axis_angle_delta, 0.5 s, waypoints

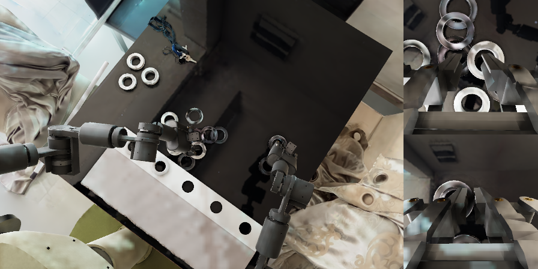R 690 -293 33, 51 -1 -86, -2 -100 0, 10. L 512 -11 37, 23 -26 -94, -74 -67 1, 28. Camera 365 -145 1202, 16 11 -98, 58 -82 0

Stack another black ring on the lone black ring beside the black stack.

right position: 0.0 0.0 -0.3; rotation: -0.76 0.62 0.22 0.4; gripper: 0.7
left position: 0.5 -0.1 -0.6; rotation: -0.59 -0.67 -0.44 0.5; gripper: 3.0
